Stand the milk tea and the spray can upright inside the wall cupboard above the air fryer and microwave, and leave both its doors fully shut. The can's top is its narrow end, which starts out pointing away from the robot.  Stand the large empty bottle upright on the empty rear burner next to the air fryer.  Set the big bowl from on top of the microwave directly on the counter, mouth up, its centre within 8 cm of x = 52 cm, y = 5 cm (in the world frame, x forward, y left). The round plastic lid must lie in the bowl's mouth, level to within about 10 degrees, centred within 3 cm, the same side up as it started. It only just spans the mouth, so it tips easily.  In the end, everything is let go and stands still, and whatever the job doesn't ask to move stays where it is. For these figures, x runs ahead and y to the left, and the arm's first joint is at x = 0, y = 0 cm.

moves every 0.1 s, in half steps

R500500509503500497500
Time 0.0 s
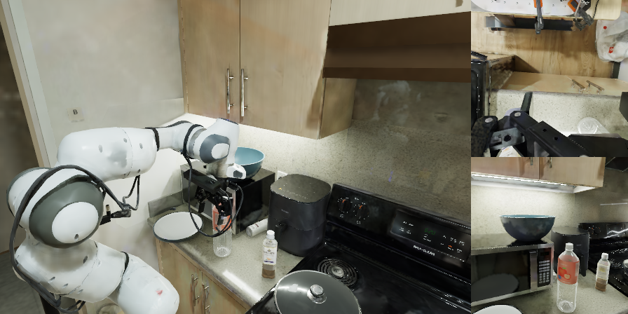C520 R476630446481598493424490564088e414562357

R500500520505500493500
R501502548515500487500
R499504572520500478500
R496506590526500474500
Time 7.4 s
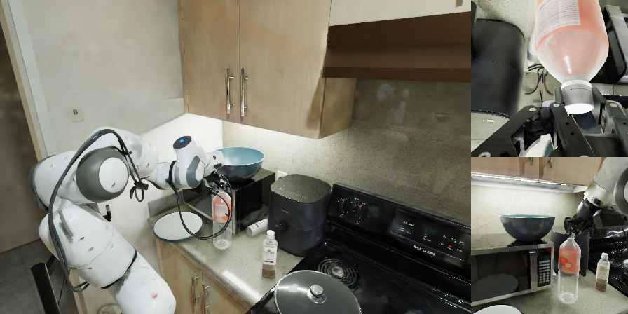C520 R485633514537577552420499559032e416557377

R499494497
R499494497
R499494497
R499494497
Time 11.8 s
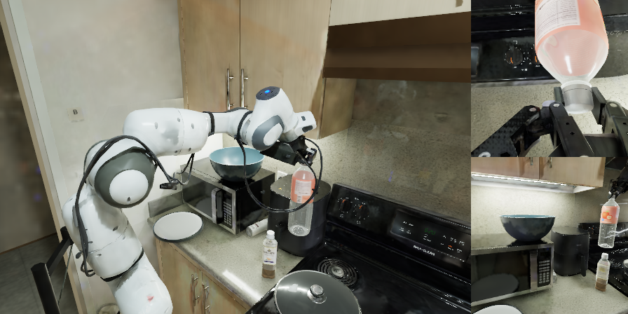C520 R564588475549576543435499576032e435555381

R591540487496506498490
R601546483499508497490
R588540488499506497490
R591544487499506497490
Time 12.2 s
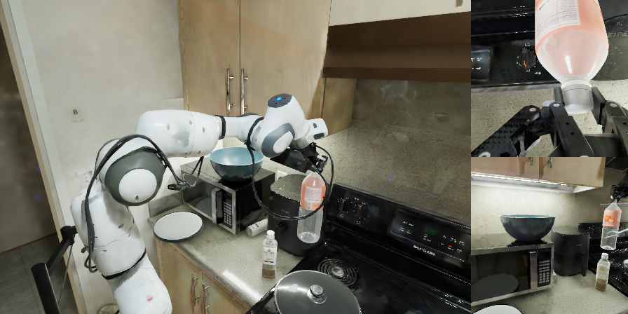C520 R573593471550577541437499578032e440555384

R593548488499506497490
R600554485499506497490
R587546490498506499490
R590552489496506498490
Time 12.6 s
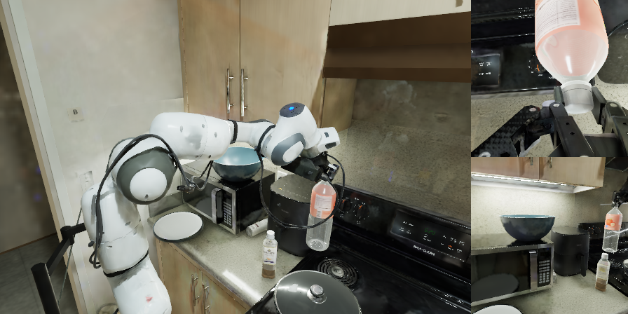C520 R582600468550577540439499580032e445556387

R591554492497506497490
R593558488499506497490
R593572486499506497490
R593580486499506497490
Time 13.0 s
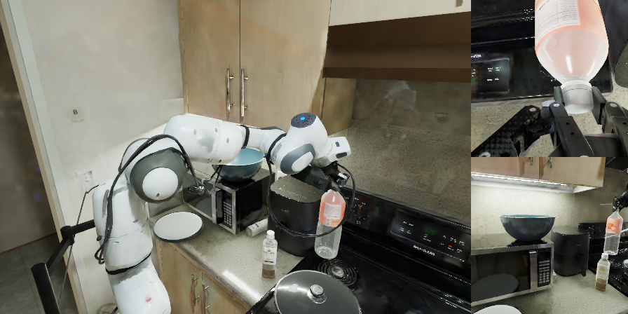C520 R591607465551577539441498581032e451557390

R581570490497506497490
R570570496497504497490
R557564499
R549558502
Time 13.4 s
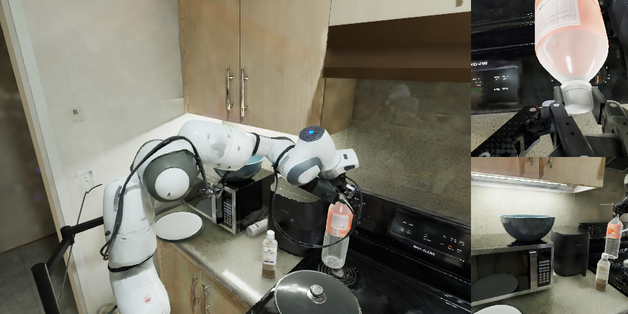C520 R597616463552577537443499582032e456558393

R544552500498502499490
R537548501
R532542501
R528538501
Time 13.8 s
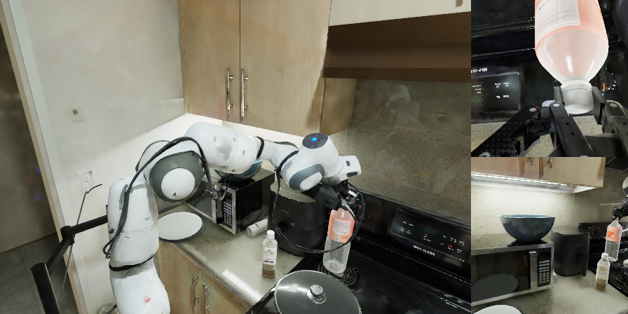C520 R599621463551577537443498582032e458559394

R526536500
R524536500
R522534499
R520534500
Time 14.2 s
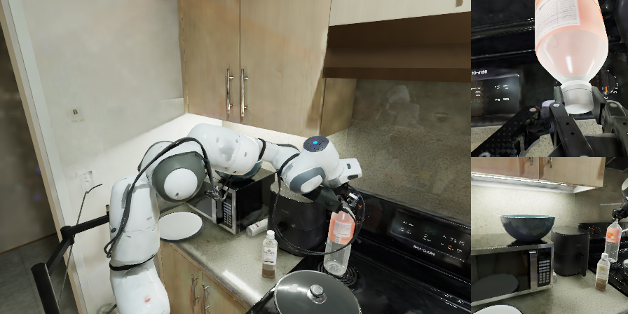C520 R600623463551577537443498582032e460560395

R520534500
R518530499
R517528501
R517524501
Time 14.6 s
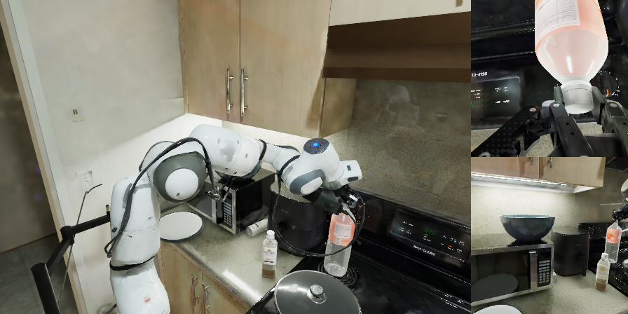C520 R600625463552577537443498582032e460560396

R515522500
R515520500497502497537
R515520500497502497537
R515520500499502497537
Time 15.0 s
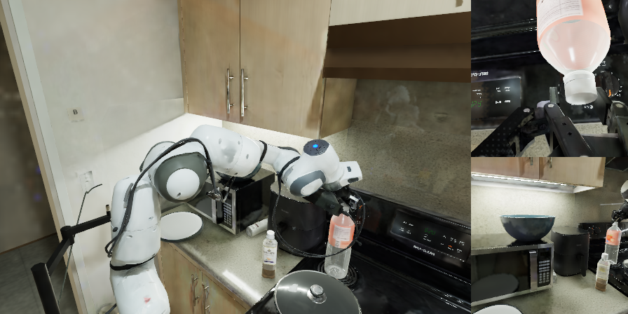C520 R601626463553577537444499583045e461560396

R511516500498500499527
R506510501498500499518
R502502501498500499509
R499496502
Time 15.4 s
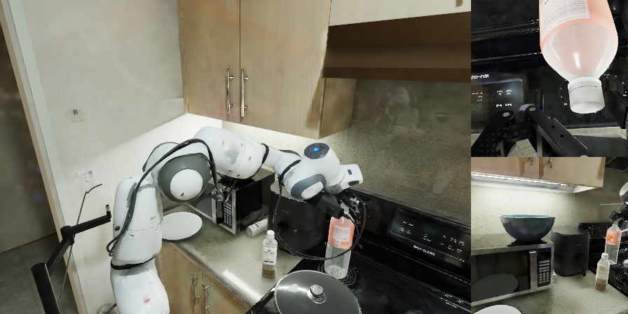C520 R603628463553577536444500583068e462561397

R500494500
R500494500
R501494498
R498496499
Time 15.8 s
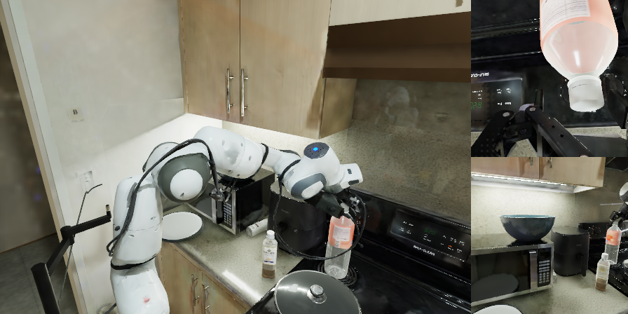C520 R603628463553577536443501582068e462561397

hold
hold
hold
hold
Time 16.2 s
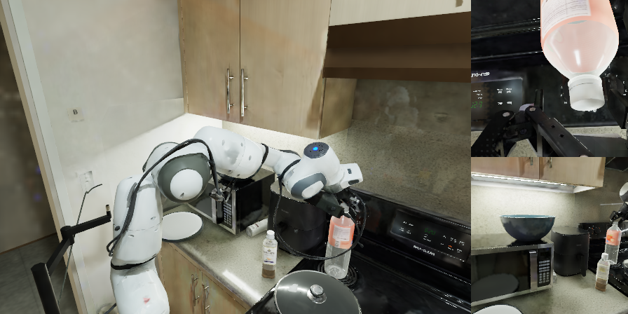C520 R603628463553577536444501583068e462561397

hold
hold
hold
R493492497
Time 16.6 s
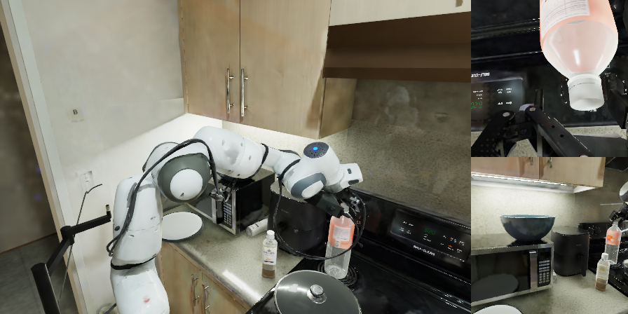C520 R603627463553577536444500583068e462561397

R488484493
R471464487503498499500
R453448482504496500500
R428428484508494497500
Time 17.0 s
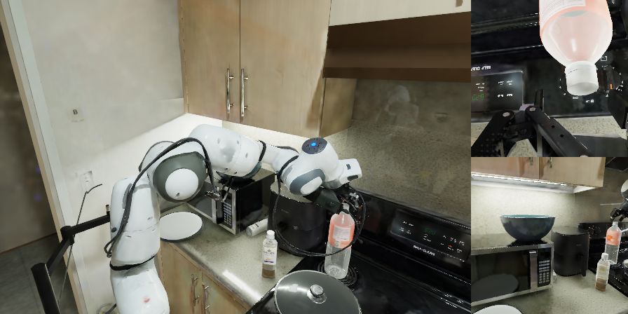C520 R601622463555575537444500583068e458559395

R408416486511492494500
R391410500516488489500
R378410514519486487500
R373412531523484482500
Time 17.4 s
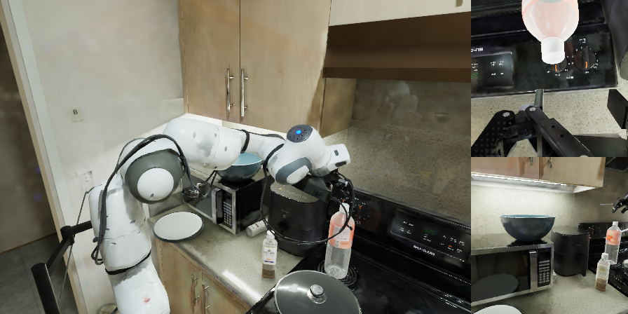C520 R589606464557569544441497580068e447556387

R372414542525482478500
R375420552523484477500
R377424555520486478500
R380428559520490480500
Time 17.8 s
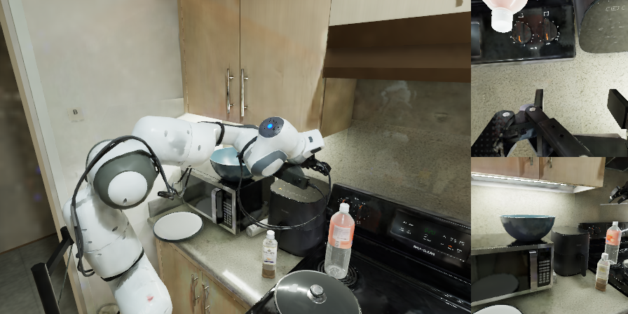C520 R572592473560557556434496575068e434555380

R383428562520492480500
R399440556517496486500
R412450551514498489500
R426458544511500490500
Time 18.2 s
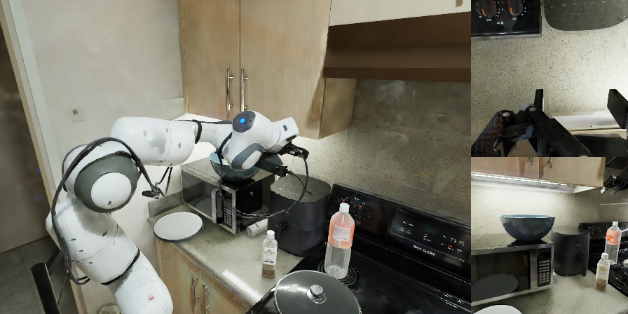C520 R556581484561548563430495572068e426556376

R455474524508502492500
R460476522506504492500
R459472524506506492500
R451466533507506490500
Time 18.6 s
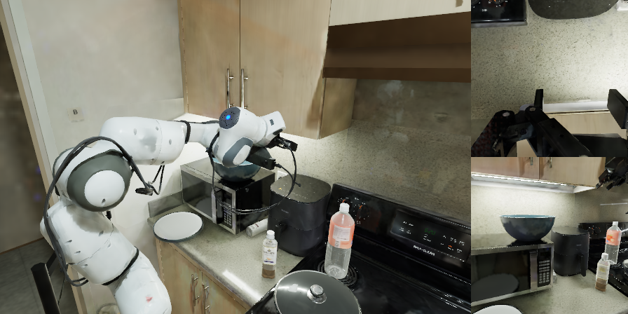C520 R547575491563544564430496571068e421556377

R460472526505504493500
R457470527506504492500
R459466528508504492500
R452460534508504491500
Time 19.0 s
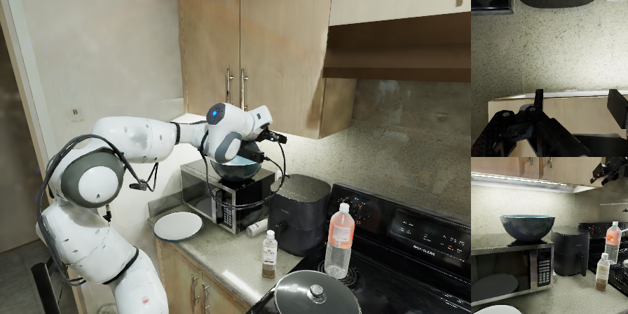C520 R539570498565540565430497571068e417557378

R465468526508504492500
R464462528508504492500
R462458531508504492500
R456450540508504491500
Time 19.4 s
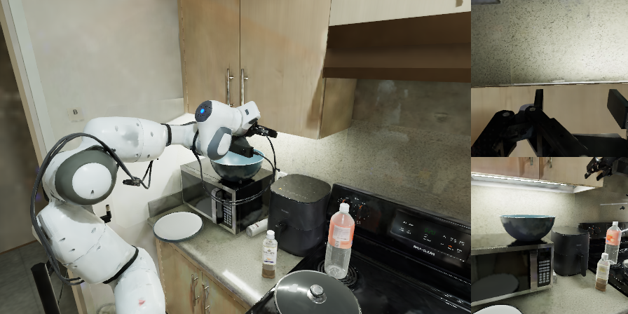C520 R531566504566536566430498571068e412558381

R467456531508504492500
R466452533508504492500
R463448534508504492500
R458442541508504491500
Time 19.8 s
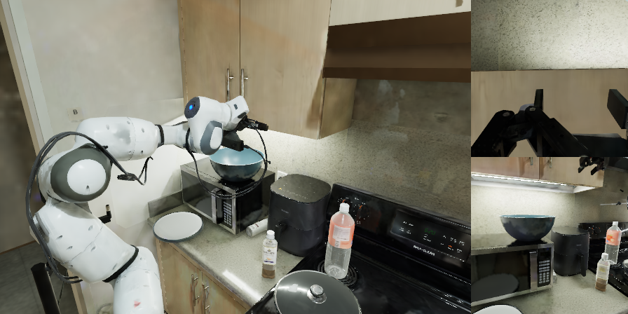C520 R523561511567532567430499571068e408560384

R468452532508504492500
R466450533508504492500
R463448534510504493500
R456440540510504491500
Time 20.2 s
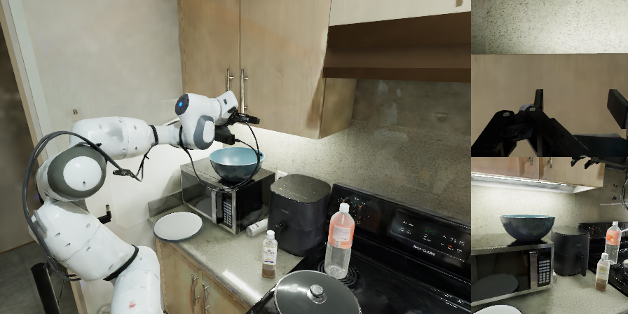C520 R515555517568527568430499571068e403562388

R470450528510504493500
R467448529508504492500
R466444533508504492500
R468444532508504492500
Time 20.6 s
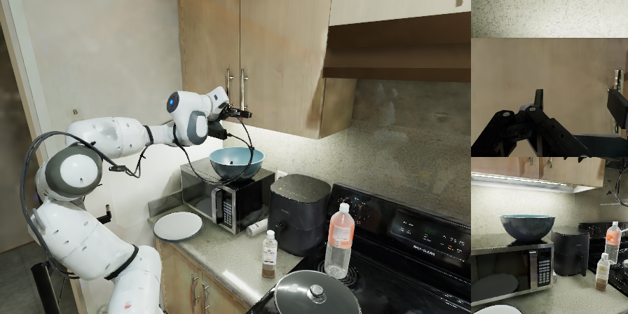C520 R508550524569523569429500571068e400564391

R462442536509502495500
R466444533509504495500
R473448527507504494500
R477452523507504494482
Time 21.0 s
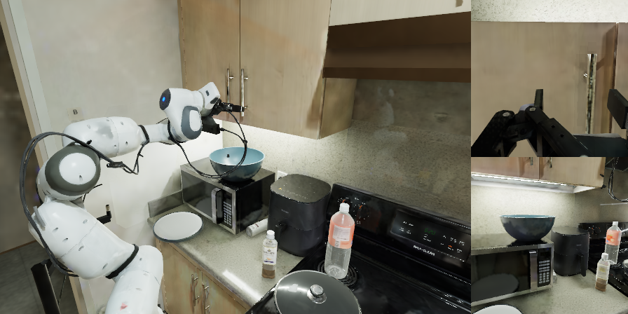C520 R501546530569519570429501570066e397565395

R483454519506504496482
R487456514506504496485
R492460509505504498495
R495462507507504499495
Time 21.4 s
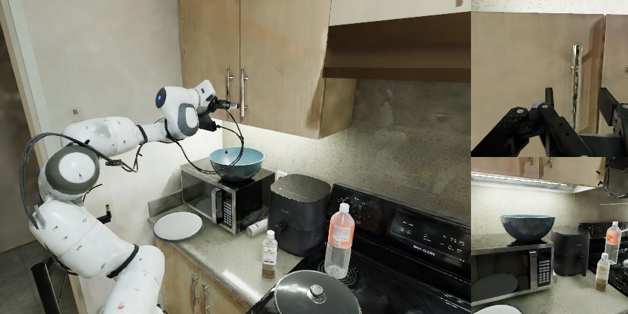C520 R497543533570517570429501571049e396567397

R496464505507504499495
R497464503505504498500
R497464503505504498500
R500466500505504498500
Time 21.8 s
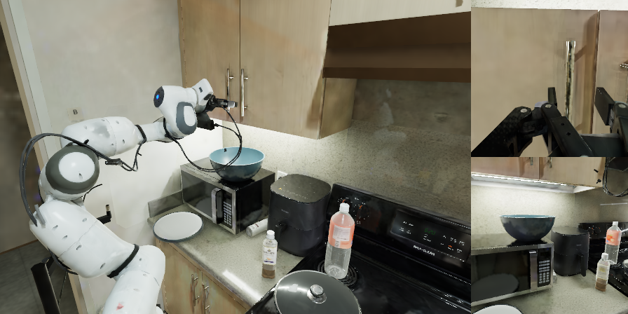C520 R495542535570516570429502571044e395567398

R500466500505504498500
R502466501505504498500
R503468497504504500500
R504468495506504501500
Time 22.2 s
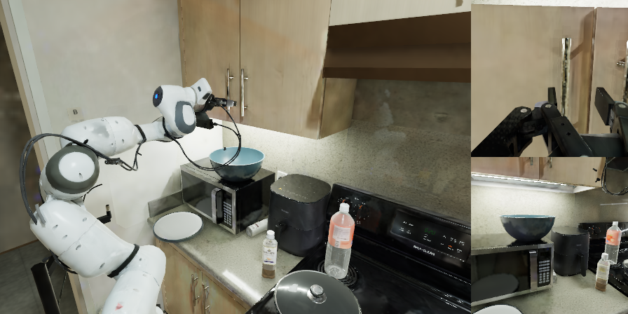C520 R495541536570516570429502571044e395568399

R507470494506502501500
R508470492504502500500
R508472492
R508472492
